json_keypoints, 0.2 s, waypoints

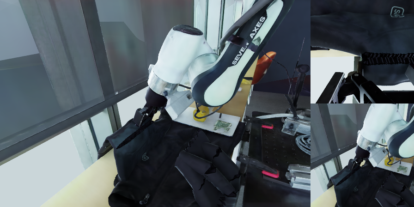R 669 217 153, 50 2 -87, -2 100 1, 69. Camera 341 578 444, 54 -73 -41, -82 -56 -9
{"arm": {"points": [609.3, 214.6, 256.6, 670.3, 172.7, 152.3, 668.5, 261.3, 153.3]}}

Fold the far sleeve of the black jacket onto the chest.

{"arm": {"points": [586.4, 209.3, 247.2, 655.1, 183.8, 148.8, 655.0, 235.3, 148.9]}}
